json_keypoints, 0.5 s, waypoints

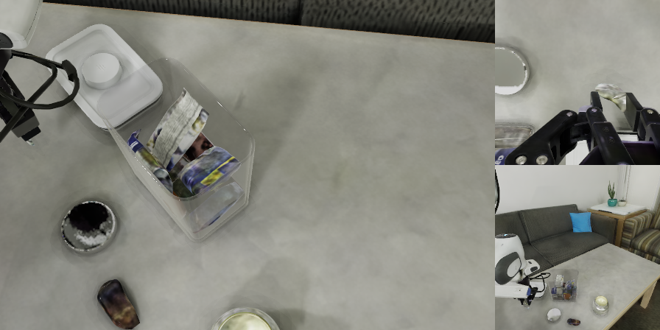R 426 124 76, -1 0 -100, -61 79 1, 30. Camera 681 -205 579, 2 45 -89, 100 -5 -1
{"arm": {"points": [428.2, 123.6, 195.8, 441.6, 104.0, 75.6, 411.3, 143.1, 76.1]}}

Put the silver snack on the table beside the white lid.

{"arm": {"points": [432.6, 129.3, 175.9, 439.0, 121.1, 55.9, 426.5, 137.4, 55.8]}}
